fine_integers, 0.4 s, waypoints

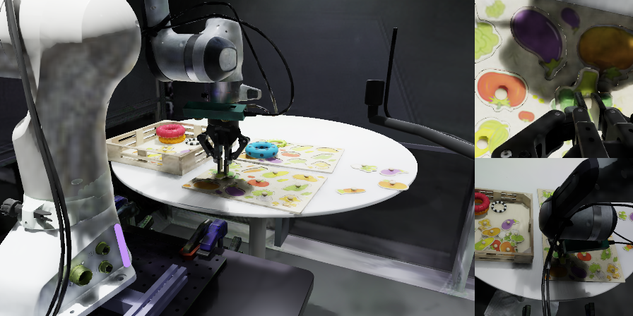R 450 -17 32, -3 1 -100, -12 99 1, 13. Camera -346 -408 371, 86 38 -33, 40 -92 0
45021,-1724,3181,1862,-31023,-177,1252

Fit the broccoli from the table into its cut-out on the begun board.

46534,-2053,2545,2346,-31273,-42,0
